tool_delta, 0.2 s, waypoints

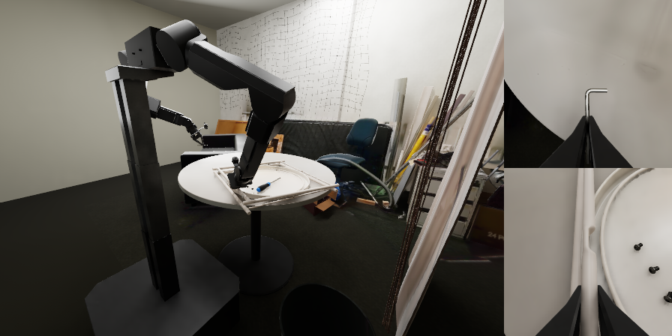R -81 367 845, -34 68 65, 90 3 44, 16. L -352 262 1349, 48 87 11, 22 0 -98, 3. Camera 409, 0 31 95, 100 0 0

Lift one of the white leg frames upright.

R509500494501498501484 L500500500500500500497
